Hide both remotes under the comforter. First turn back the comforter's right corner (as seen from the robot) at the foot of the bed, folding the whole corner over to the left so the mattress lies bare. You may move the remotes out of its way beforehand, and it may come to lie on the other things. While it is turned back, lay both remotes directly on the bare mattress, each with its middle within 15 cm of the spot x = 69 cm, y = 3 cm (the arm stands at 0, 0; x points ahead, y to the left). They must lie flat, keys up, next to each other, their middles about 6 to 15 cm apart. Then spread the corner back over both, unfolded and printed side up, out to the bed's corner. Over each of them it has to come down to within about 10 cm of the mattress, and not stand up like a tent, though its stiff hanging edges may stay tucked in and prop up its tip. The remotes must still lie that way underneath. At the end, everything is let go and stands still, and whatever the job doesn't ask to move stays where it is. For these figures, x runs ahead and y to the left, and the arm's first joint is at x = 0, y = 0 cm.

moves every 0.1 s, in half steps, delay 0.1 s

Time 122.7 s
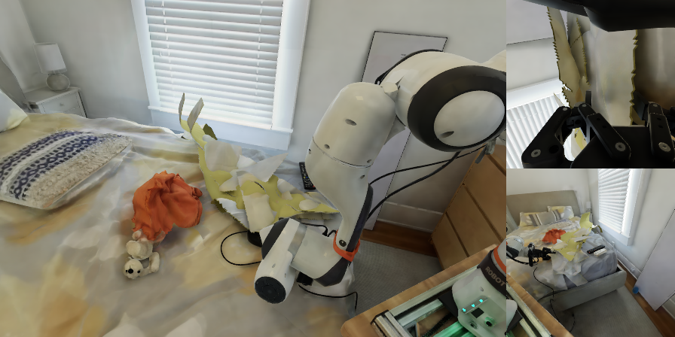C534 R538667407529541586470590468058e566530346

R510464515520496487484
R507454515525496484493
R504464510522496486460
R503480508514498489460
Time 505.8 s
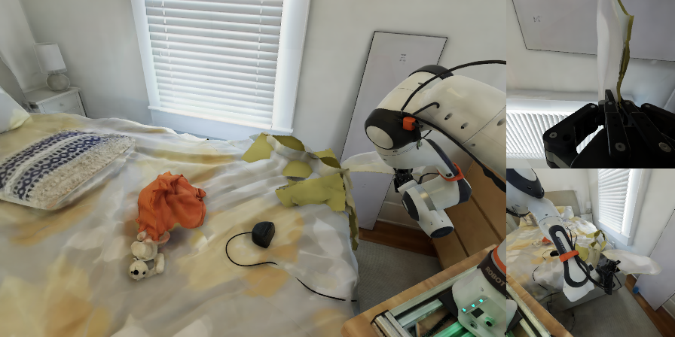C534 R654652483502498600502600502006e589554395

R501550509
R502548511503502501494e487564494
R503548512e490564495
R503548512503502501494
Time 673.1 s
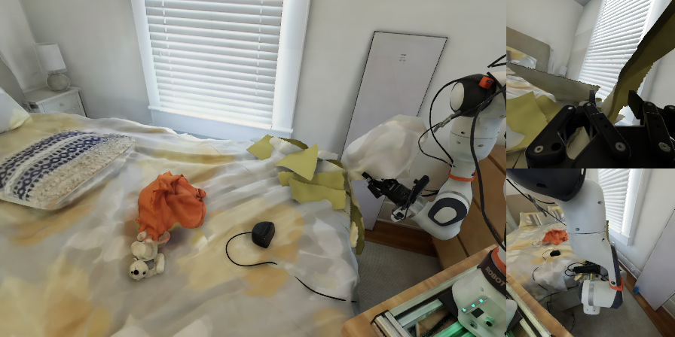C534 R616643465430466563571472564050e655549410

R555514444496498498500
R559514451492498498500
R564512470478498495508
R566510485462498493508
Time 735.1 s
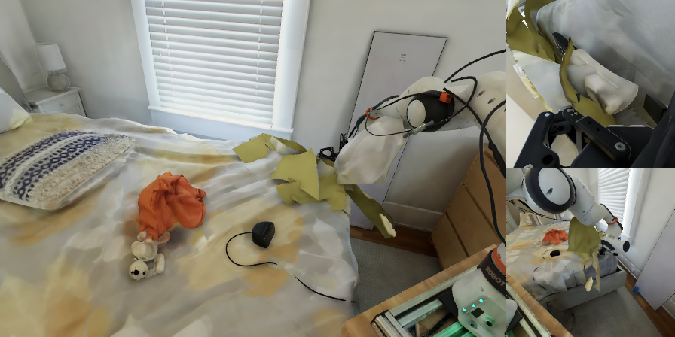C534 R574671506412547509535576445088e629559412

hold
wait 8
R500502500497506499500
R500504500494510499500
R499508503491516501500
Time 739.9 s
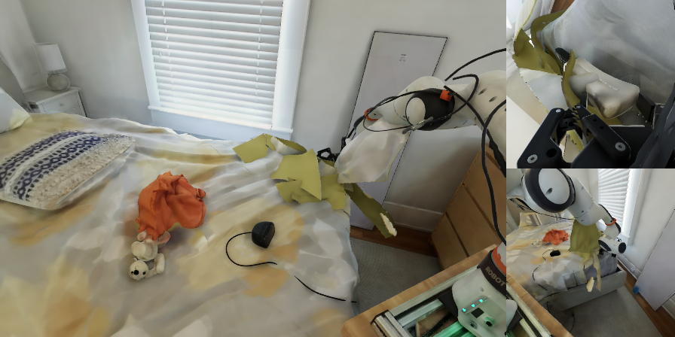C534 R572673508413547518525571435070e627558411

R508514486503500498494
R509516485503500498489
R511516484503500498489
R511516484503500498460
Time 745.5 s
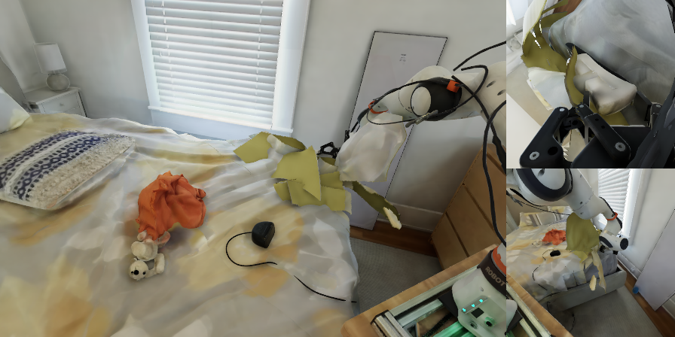C534 R575665508414547518527574438065e628551411

R501504502
R501504502
R507504503
R511504503500502500490
R517504504500504500490
R519502504
R522502505500506500490
R522500505500506500490
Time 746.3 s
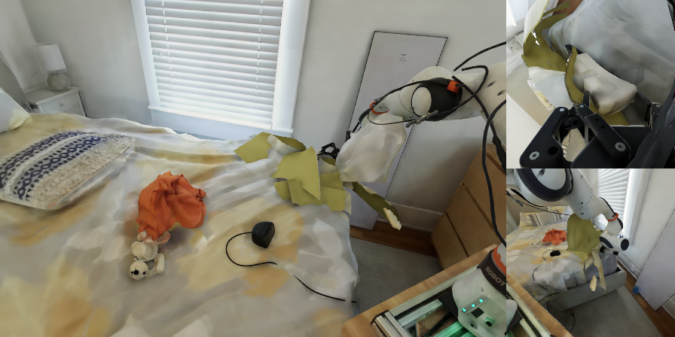C534 R577666509414547519527573438064e628551411

R522500505500508500490
R522498505502508499490
R522498505502508499490
R522496505502510499490
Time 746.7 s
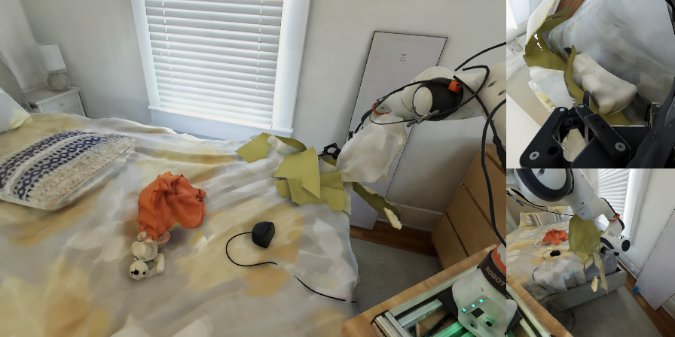C534 R579667509414547520526573437064e630551411

R523494507500510500490
R523492507500512500490
R519492507501510502490
R516490507501510502490
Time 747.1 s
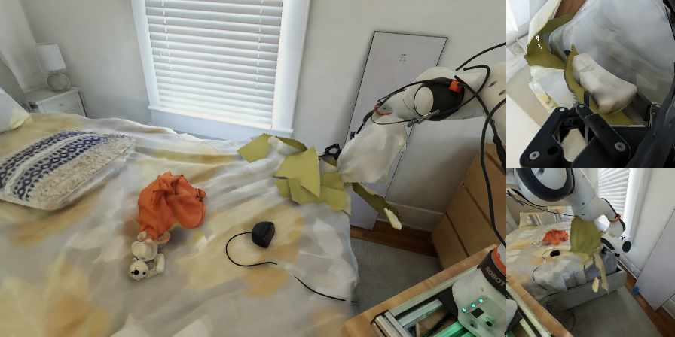C534 R581667509414548521525573437064e630551411

R510490505500508500490
R508488505500508500490
R506488506500508500490
R506488506500508500490
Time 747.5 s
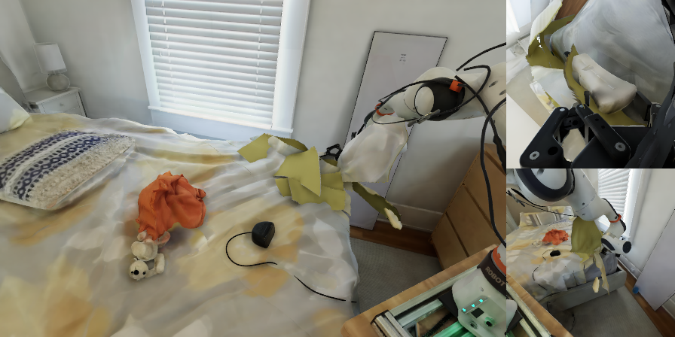C534 R582667509415547521525573437064e631551411

R506490506500508500490
R505492504
R502496503
hold
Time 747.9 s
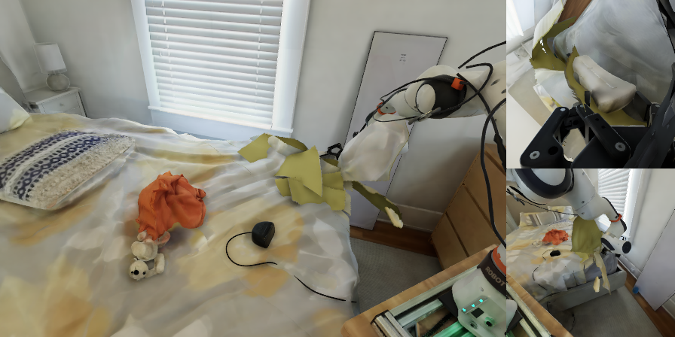C534 R583666509415547524523573436063e631550411

hold
R496502500
R496504500
R496504500
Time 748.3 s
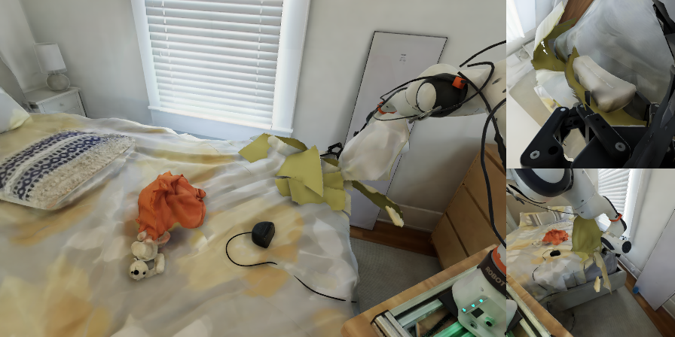C534 R583666509415547525522573436063e631549411

R496502500
R496502500
R496502500
R497502502
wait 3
R493496507503498501490
R489492512
R485488517504496500490
R483484522
R481482526504496500490
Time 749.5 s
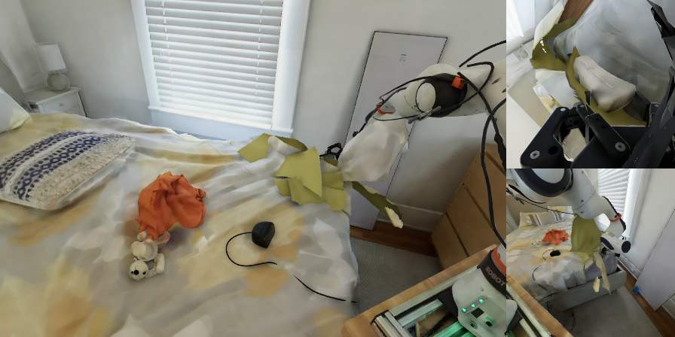C534 R583666509415547524523574436063e630549411

R480480529504496500490
R479480530504496500490
R479480530504494500490
R477480531504494500490
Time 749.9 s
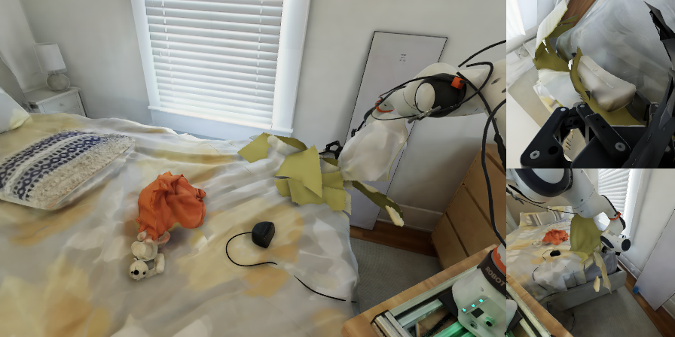C534 R581664511415547525524575438063e630549411

R475482532503494498490
R475482532503494498490
R475484532502494499490
R476484534
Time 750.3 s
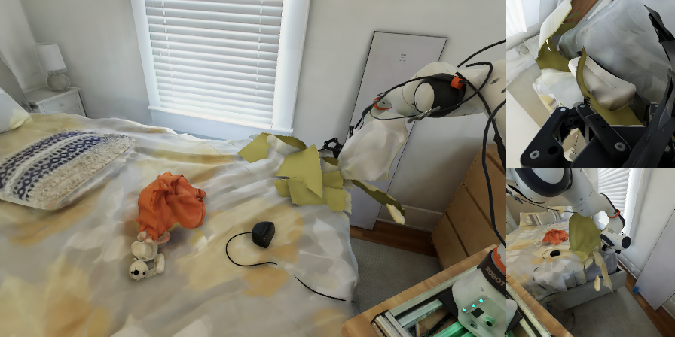C534 R579661514415547524525576441063e629549410

R477486535502496499490
R480490529
R484496524
R488500519
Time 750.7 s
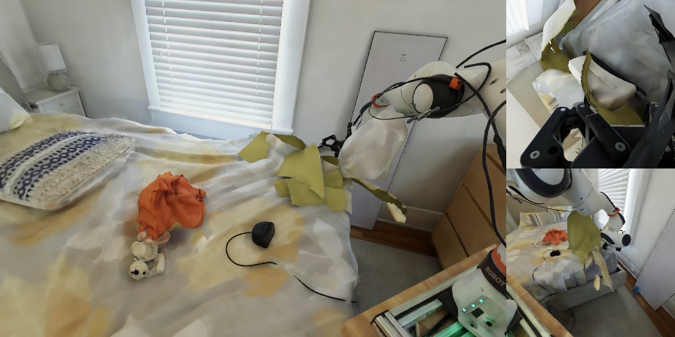C534 R577659516415547525526578443063e628549410

R491502515
R494502513
R494504513
R496502512
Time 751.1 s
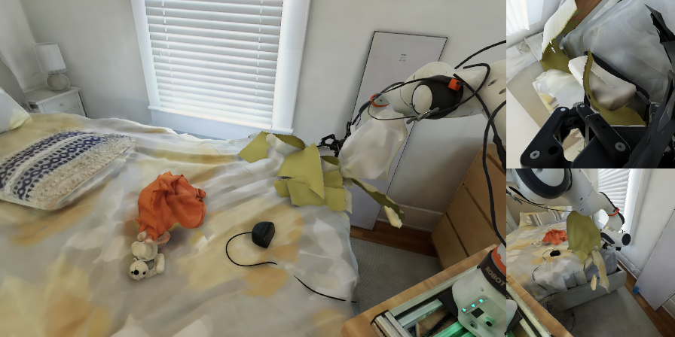C534 R576659517415547524526578443063e628550411

R496502509
R499500506
hold
hold
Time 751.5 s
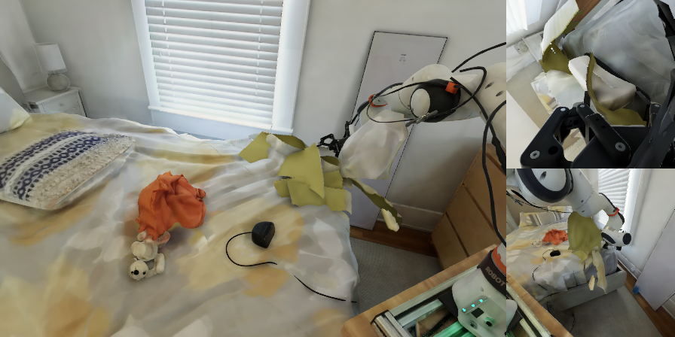C534 R576659518415548524527577443063e628552411

R500498496
R500498496
R501498494
R501498494
R501498494
R501498494
R502498496
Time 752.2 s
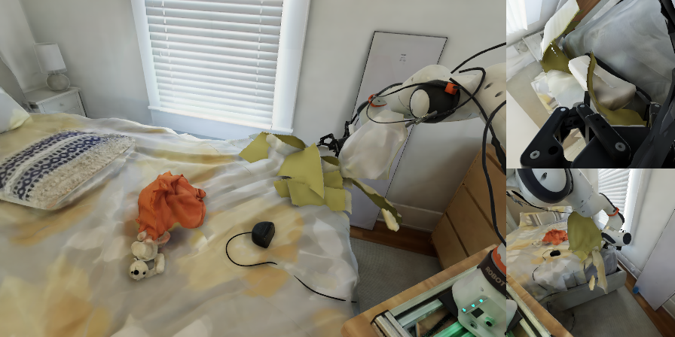C534 R576659519415547523527577442063e628553411

R502498496
R502500496
R506500494502504499490
R509500492503506498490
R513498490508510497490
R514498489510512496490
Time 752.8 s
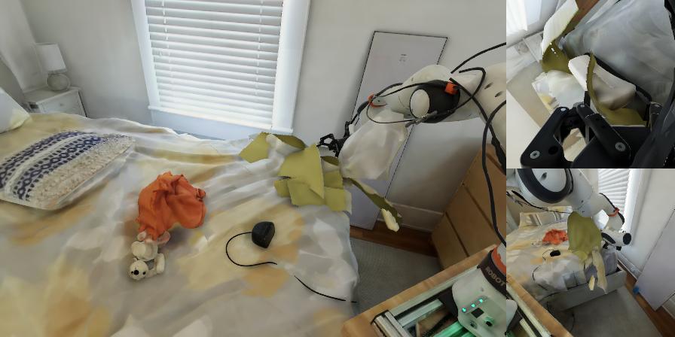C534 R576659518415547524526577441063e628552411

R518498487513514494490
R517496485516514492490
R517498485514510492490
R514498484512506493490
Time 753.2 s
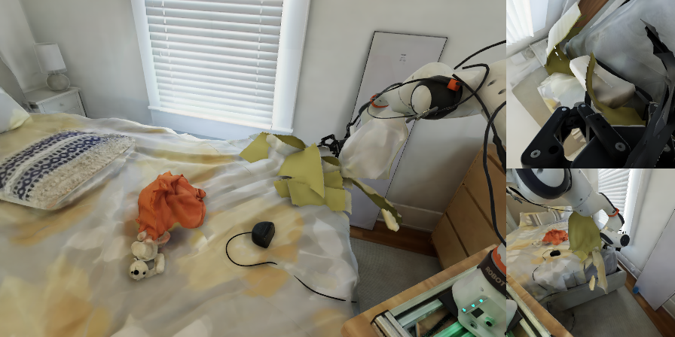C534 R576659518416546529522578441061e627550410

R512498485510504494490
R511500488510502494490
R511502488509502492490
R511504488507502493490
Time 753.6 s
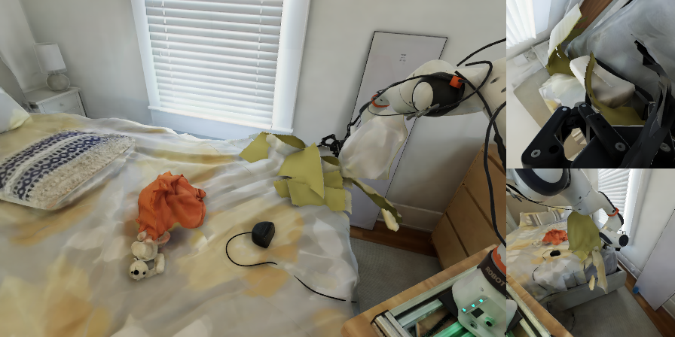C534 R577658518417546531522578442060e627548410

R510502489507502493490
R508502490507500496490
R506502491
R504504495
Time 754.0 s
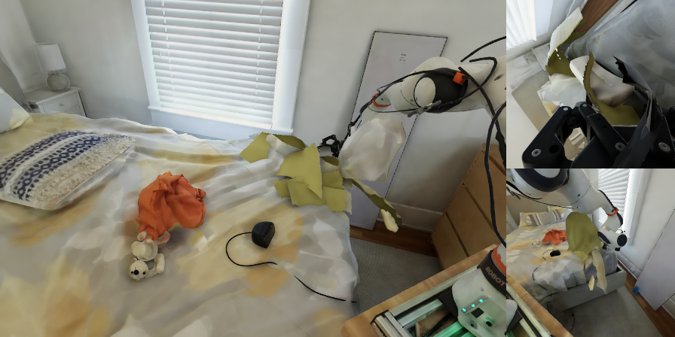C534 R578658517418547533523579444058e627546410

R504504500
R504504502
R502502503
R500502504
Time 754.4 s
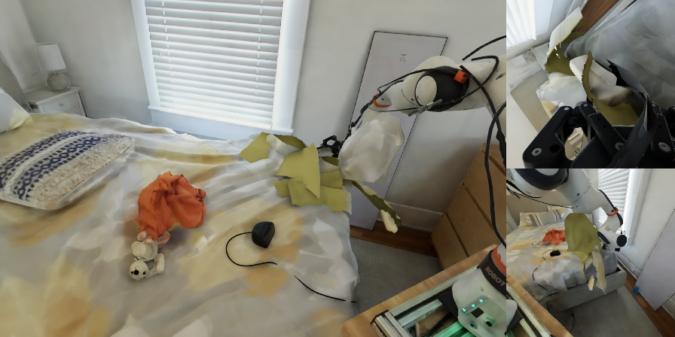C534 R578659516418547533524580445057e627545409

R500500504
R500500504
R499500506
R498500504
R498500504
R498500504
R500510500498500501490
R503520493497502502490
R505528490
R508538486494502501490
R506540482495502503460
